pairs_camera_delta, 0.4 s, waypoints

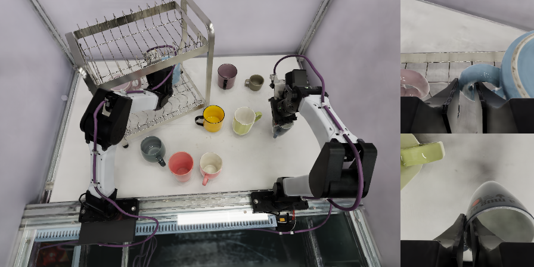R 286 -40 862, -8 12 99, 99 -14 9, 8. L -213 -254 979, -46 -66 60, 88 -39 25, 17. Camera 857, 0 -47 -88

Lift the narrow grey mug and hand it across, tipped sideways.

R: position x=+0 y=+0 z=+0 grip=-8 | L: position x=+0 y=+5 z=+9 rotation rx=+0.6 ry=+0.0 rz=+0.0 grip=-17
